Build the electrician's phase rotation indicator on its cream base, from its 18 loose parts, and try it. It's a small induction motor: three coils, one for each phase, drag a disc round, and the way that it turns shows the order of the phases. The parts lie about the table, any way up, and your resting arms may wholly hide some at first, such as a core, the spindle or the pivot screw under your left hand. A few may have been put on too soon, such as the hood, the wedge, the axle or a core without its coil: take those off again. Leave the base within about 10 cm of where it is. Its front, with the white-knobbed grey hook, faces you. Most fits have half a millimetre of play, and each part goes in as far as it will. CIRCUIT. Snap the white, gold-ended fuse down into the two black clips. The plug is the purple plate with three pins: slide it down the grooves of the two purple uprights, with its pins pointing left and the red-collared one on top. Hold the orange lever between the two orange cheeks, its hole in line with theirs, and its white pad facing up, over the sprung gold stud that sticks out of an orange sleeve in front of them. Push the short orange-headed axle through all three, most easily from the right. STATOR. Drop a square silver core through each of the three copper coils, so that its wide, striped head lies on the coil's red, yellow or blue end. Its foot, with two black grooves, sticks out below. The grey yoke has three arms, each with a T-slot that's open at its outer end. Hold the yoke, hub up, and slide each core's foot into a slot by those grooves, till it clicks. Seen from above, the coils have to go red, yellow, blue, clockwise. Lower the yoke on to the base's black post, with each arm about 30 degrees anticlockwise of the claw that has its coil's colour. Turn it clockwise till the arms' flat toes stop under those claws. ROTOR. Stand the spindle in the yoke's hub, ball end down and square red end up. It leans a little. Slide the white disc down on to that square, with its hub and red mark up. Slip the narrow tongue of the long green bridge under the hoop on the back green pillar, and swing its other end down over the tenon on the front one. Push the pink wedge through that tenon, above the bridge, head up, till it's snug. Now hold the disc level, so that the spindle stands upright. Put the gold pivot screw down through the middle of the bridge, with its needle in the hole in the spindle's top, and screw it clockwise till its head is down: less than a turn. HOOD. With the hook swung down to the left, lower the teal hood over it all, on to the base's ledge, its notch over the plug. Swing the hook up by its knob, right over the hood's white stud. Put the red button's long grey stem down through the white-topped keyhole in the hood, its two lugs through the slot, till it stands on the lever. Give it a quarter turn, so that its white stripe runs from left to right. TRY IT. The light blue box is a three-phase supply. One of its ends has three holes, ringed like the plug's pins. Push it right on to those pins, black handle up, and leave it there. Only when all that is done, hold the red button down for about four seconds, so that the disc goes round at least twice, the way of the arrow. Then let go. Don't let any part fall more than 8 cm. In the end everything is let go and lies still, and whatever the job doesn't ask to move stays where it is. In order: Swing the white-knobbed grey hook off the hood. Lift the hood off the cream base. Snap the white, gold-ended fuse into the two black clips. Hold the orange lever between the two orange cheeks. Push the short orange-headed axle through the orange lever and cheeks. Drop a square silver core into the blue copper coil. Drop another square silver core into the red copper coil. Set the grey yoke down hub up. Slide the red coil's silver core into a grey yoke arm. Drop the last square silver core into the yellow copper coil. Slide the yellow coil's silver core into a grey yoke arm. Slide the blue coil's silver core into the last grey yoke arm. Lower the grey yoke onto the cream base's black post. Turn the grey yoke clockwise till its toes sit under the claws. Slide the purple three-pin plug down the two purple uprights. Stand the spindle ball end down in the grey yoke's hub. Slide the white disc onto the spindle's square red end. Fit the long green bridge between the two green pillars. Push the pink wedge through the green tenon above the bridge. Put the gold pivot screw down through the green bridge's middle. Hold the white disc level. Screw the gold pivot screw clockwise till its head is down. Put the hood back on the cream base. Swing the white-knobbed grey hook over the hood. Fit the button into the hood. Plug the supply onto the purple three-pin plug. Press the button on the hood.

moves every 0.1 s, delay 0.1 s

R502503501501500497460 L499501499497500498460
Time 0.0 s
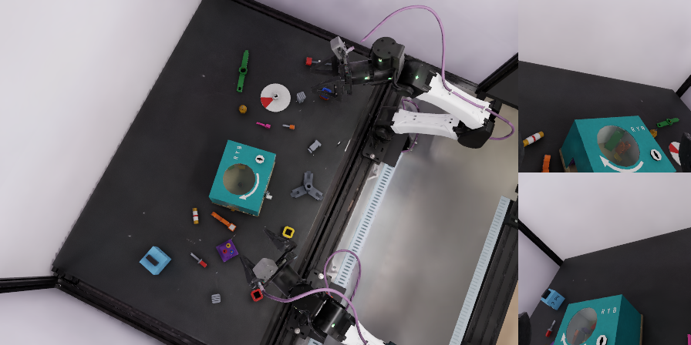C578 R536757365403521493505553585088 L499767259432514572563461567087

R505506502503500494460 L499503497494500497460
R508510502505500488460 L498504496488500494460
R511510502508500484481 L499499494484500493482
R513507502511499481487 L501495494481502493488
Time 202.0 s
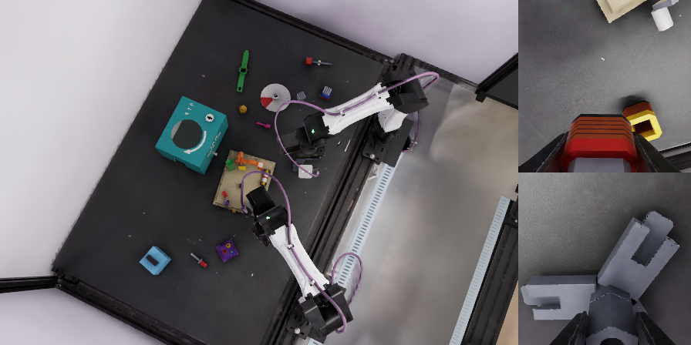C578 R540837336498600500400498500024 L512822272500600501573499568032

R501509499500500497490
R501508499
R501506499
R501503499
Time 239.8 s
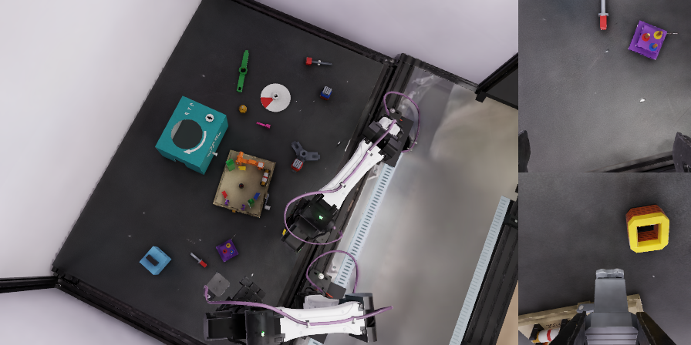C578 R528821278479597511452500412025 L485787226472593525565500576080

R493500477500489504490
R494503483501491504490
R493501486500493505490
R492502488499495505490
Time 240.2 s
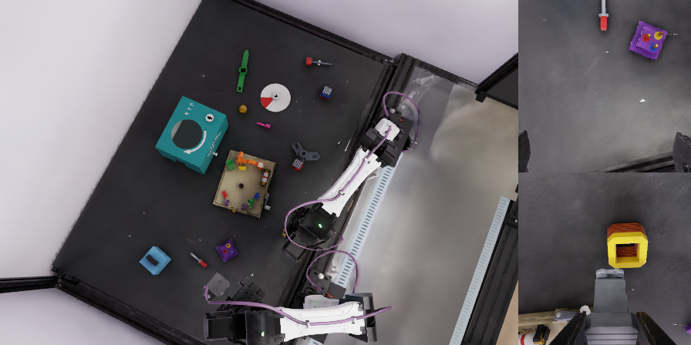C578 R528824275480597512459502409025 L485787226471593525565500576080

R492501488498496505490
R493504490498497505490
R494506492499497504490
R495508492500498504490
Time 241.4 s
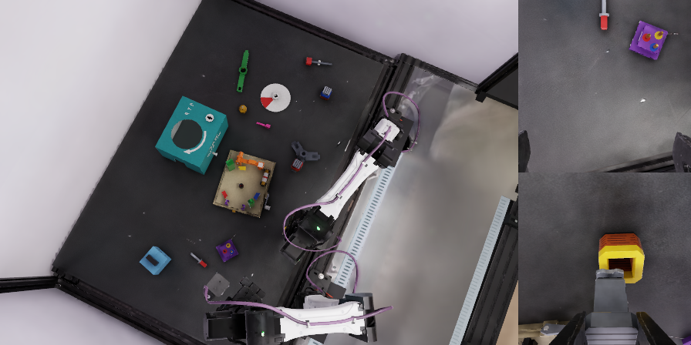C578 R527828274478597510460500408025 L485787226471593525565500576080

R496498493500498503490
R497498494500498503490
R497498496
R496497497
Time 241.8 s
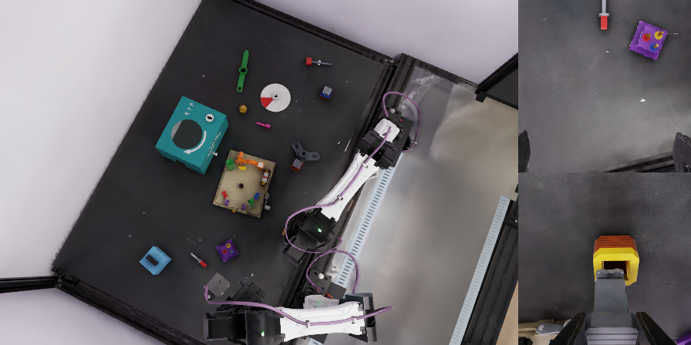C578 R527828273476597510462500407025 L485787226471593525565500576080

R497496498
R498496498
R498497499
R499497499
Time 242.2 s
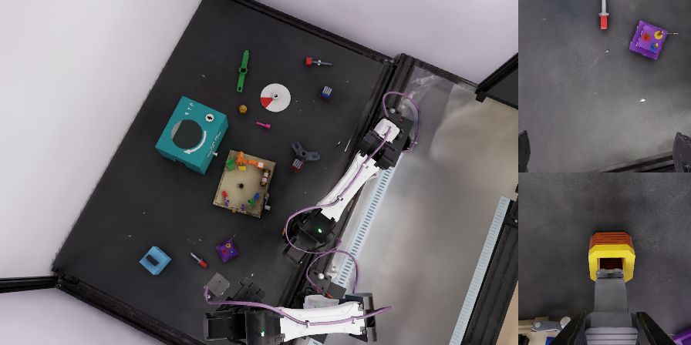C578 R526828272474596510463499407025 L485787226472593525565500576080

hold
hold
hold
hold
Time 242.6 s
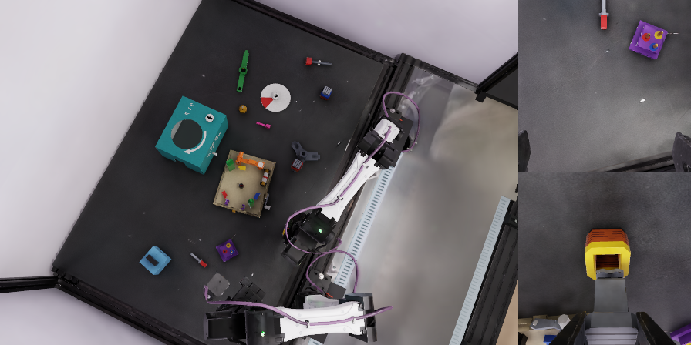C578 R526828272474596509463499407025 L485787226472593525565500576080

hold
R501502501
R502504501
R502505501
R502506501
R503507501
R503507502
R504508503
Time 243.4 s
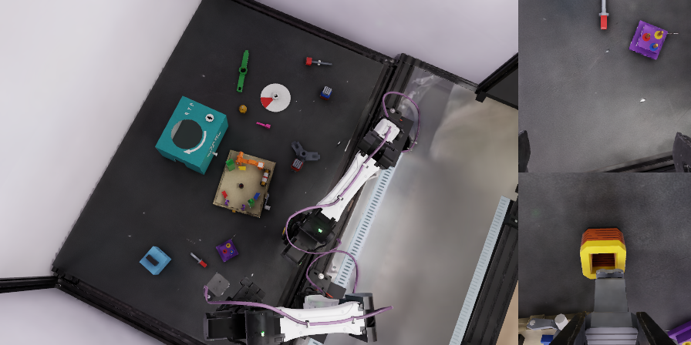C578 R526827271473596508463498407025 L485787226472593525565500576080

R504508503
R504508503
R505507504
R505507504
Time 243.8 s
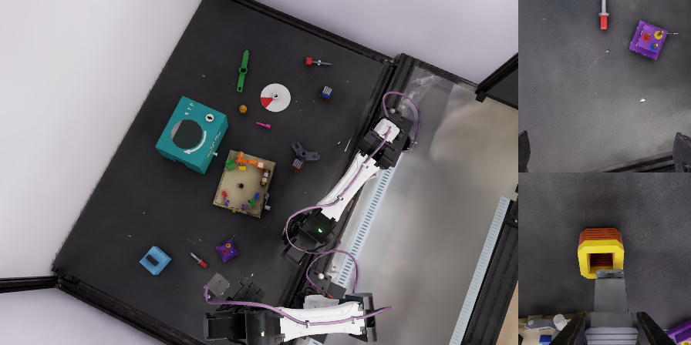C578 R526828271473596508463497407025 L485787226472593525565500576080

R504506503
R502502501
hold
hold
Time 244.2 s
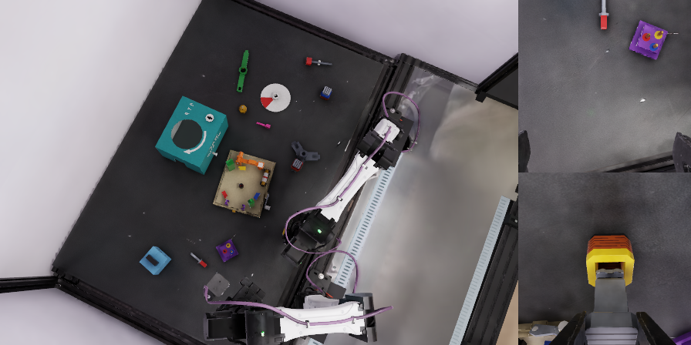C578 R526830272474596510463499407025 L485787226472593525565500576080

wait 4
R501500500
hold
R501501500
R500501499
R500502499
R499503499
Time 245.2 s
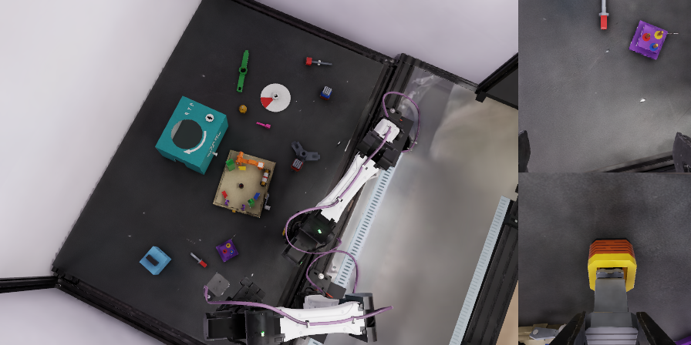C578 R527830272475596510463500407025 L485787226472593525565500576080

R499505499
R500506500
R500508500
R500509499
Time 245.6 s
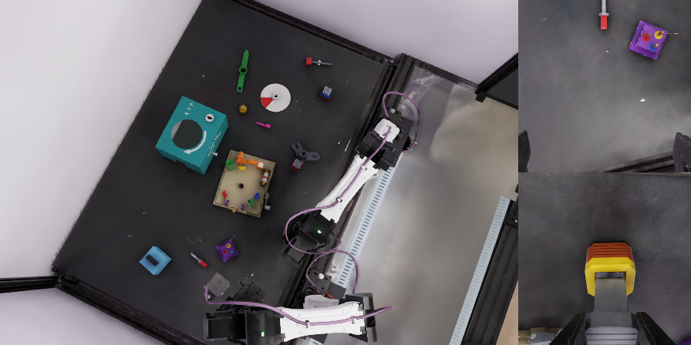C578 R527832272474596510463500407025 L485787226472593525565500576080

R499506499
R499506499
R499507499
R499508499
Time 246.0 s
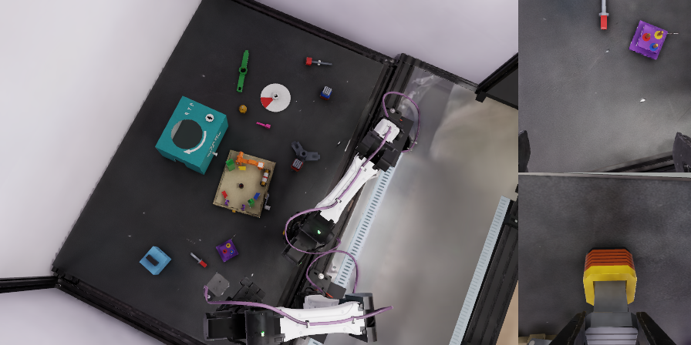C578 R527834272474596510463500407025 L485787226472593525565500576080

R499508499
R499507498
R499506499
R499504499
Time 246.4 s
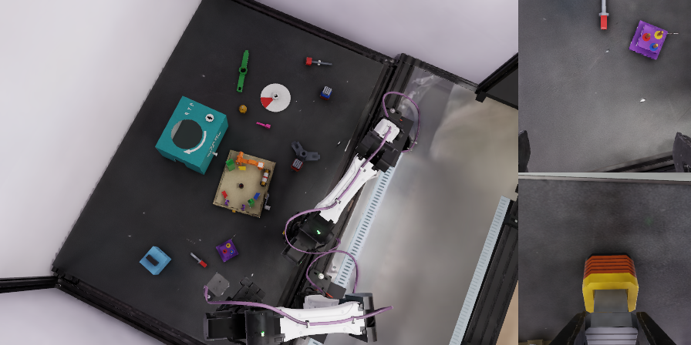C578 R527835272474596509463499407025 L485787226472593525565500576080

R499504499
R499504499
R499504499
R499504499
R499504499
R500504500
R500503500
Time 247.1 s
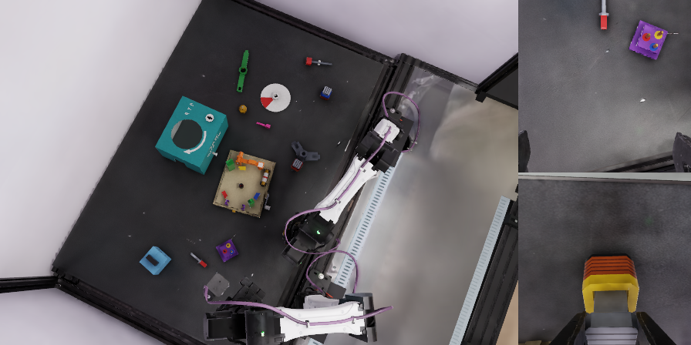C578 R527836272474596509463499407025 L485787226472593525565500576080

hold
hold
hold
R500500500500501499521
R500500500500501499521
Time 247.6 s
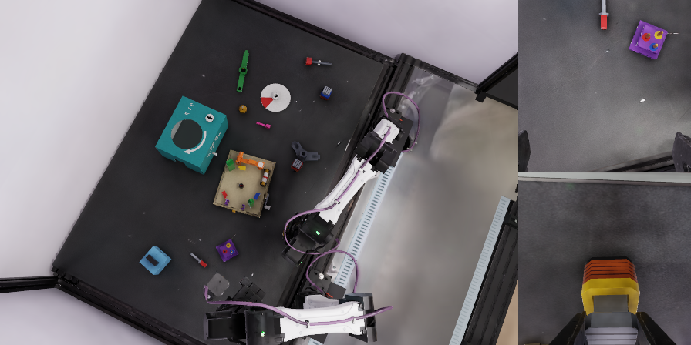C578 R527836272474596509463499407025 L485787226472593525565500576080

R500500500500501500520
hold
R500497500
R500497500
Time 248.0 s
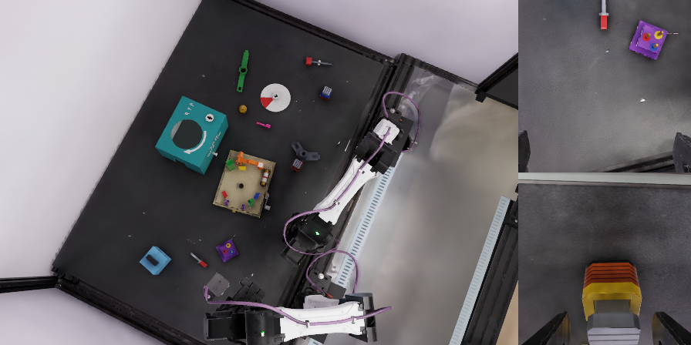C578 R527837272474596510462500407044 L485787226472593525565500576080

R500497500
R500497500
R500497500
R499499501499500498500
R498500501498500496500
R498502501497500493500
R498504500496499491500
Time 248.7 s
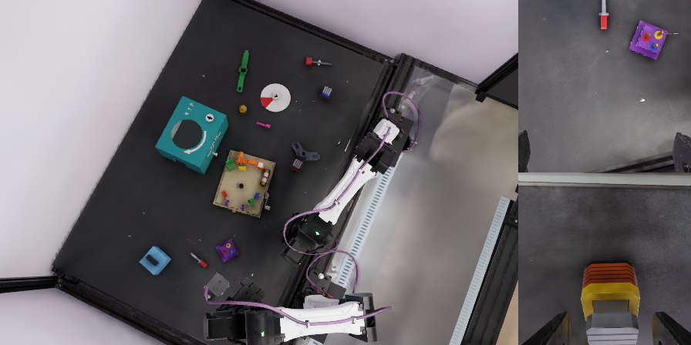C578 R527836271475597508462498407044 L485787226472593525565500576080

R499508502496499490500
R499511505497499489500
R500511505497498488500
R500510503497497488500
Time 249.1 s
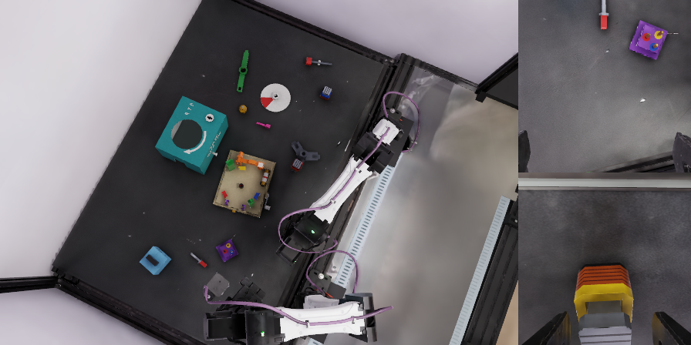C578 R526838271482598505461498408044 L485787226472593525565500576080

R500509502496497488500
R501509502496497488500
R502509503497497489500
R502510503497497490500
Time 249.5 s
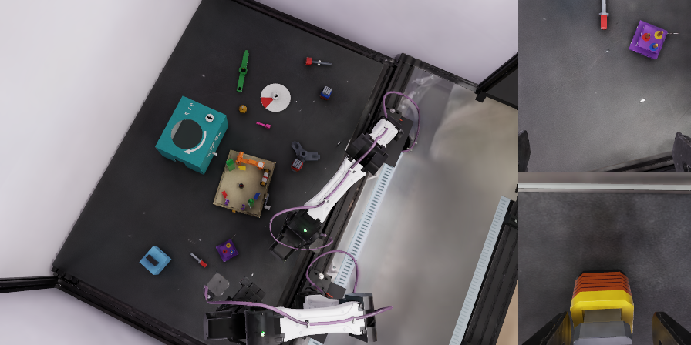C578 R526840271490600502461498408044 L485787226472593525565500576080

R502511503498497492500
R502512502498498494500
R501512502499498495500
R500511502499498496500
